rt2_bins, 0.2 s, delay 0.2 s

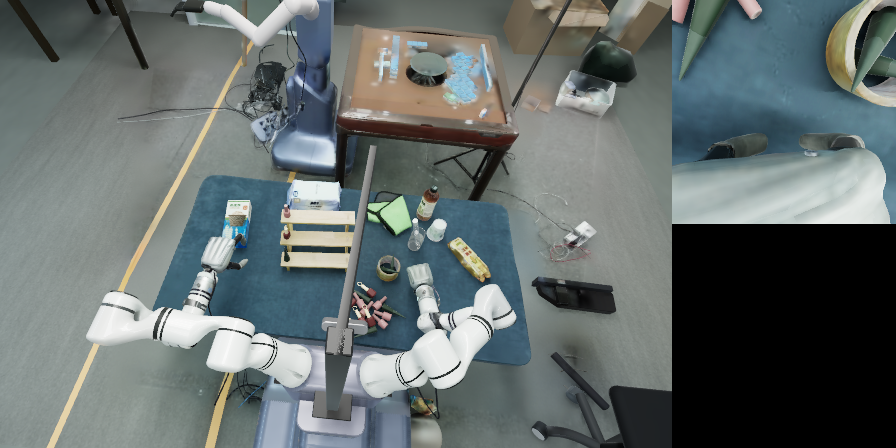R 384 -279 43, 1 -1 -100, 97 23 1, 31, tips -3 99 123, -12 128 142, -19 82 91, -37 86 78, -52 84 64. L 323 333 304, 46 -40 -79, 89 23 40, 43, tips -32 89 124, -30 125 156, -7 83 92, 3 93 75, 22 92 73. Camera -185 -1 1327, 54 4 -84, 10 -99 2

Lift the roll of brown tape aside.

0 153 161 141 129 128 142 183 128 128 128 128 128 128 128 128 128 128 128 128 128 128 128 128 128 128 128 128 128 144 128 128 128 128 128 128 128 128 128 128 128 128 128 128 128
